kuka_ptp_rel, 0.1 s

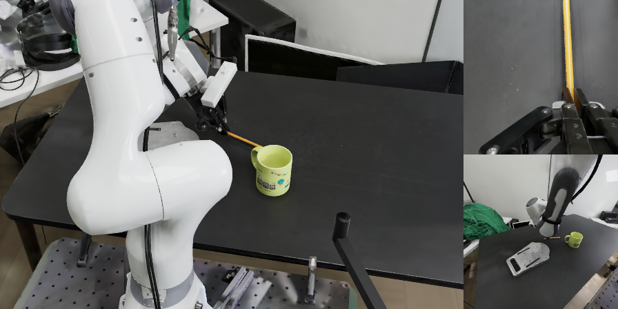R joints 34 40 -26 -119 -26 154 -35, 580 3 33, 10 -46 -88, -94 26 -24, 7. Camera -598 -236 1045, 72 13 -68, 18 -98 0

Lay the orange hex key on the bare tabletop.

PTP_REL {A1 -0.04, A2 -0.01, A3 0.05, A4 0.07, A5 0.13, A6 -0.16, A7 0.03}
GRIP(0.1)
